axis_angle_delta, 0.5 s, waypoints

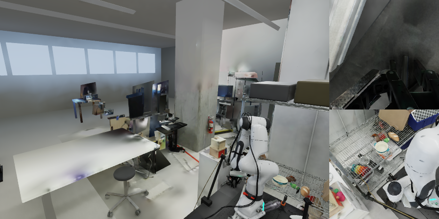R 175 246 13, -8 -8 -99, -68 73 0, 28. Camera -1171 -425 1085, 59 77 -24, 79 -61 0

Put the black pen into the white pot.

position: 0.0 0.5 -0.4; rotation: 0.65 -0.67 -0.37 0.9; gripper: 0.0
